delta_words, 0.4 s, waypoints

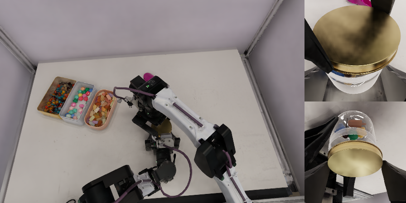R 21 735 270, 1 100 -1, 59 0 81, 84. L 20 800 258, -8 8 99, 100 1 8, 81. Camera 826, -2 89 46, 100 2 0

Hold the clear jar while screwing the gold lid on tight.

R left 3 down 16 near 3 tipaway 0 close 41 L right 0 close 41
